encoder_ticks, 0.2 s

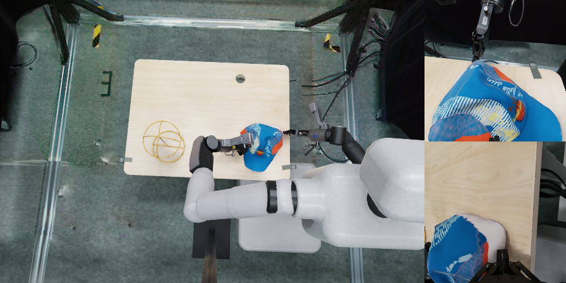R joints -2 10 -30 -79 65 47 -11, 310 55 30, 17 67 -73, -1 -74 -68, 0. L joints 12 48 27 -72 -7 -25 -51, 238 228 32, 14 -74 -65, -98 -18 -1, 0. Camera -6 393 1330, 20 1 -98, 4 -100 0
2028,2157,1712,1152,2787,2582,1919,0,2182,2598,2351,1234,1970,1765,1468,0

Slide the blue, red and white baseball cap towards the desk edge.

2044,2154,1714,1167,2790,2586,1925,0,2199,2589,2348,1228,1961,1761,1484,0
